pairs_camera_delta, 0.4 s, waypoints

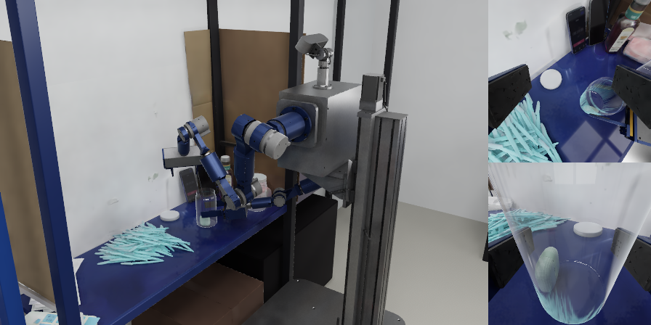R -156 194 1926, -98 13 12, 7 -34 94, 83. L -235 35 1840, -10 43 90, 98 -9 16, 85. Camera 906, 0 -94 -34

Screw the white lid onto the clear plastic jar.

R: rotation rx=-0.1 ry=+0.0 rz=-0.1 grip=-41 | L: position x=-53 y=+100 z=+108 rotation rx=-17.0 ry=-12.0 rz=-12.7 grip=+1
